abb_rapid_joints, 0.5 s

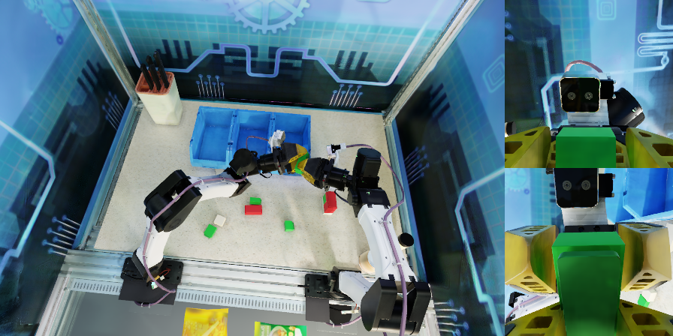R joints 1 69 52 -16 -65 51, 297 -149 269, 34 91 -24, 5 -27 -96, 31. L joints -44 121 73 67 34 -101, 338 -157 275, 17 -95 26, -5 26 97, 49. Camera -84 -30 980, 46 3 -89, 9 -100 1
T_ROB_R: MoveAbsJ [0.9,69.5,51.6,-15.5,-64.5,50.8], vmax, fine, tool0;
T_ROB_R: g_MoveTo 30.9;
T_ROB_L: MoveAbsJ [-44.2,121.3,73.3,67.1,34.2,-101.4], vmax, fine, tool0;
T_ROB_L: g_MoveTo 49.3;

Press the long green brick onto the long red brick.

T_ROB_R: MoveAbsJ [-6.3,73.2,62.2,-47.0,-62.9,22.3], vmax, fine, tool0;
T_ROB_R: g_MoveTo 0.0;
T_ROB_L: MoveAbsJ [-36.9,106.0,55.7,44.4,41.6,-77.3], vmax, fine, tool0;
T_ROB_L: g_MoveTo 50.4;
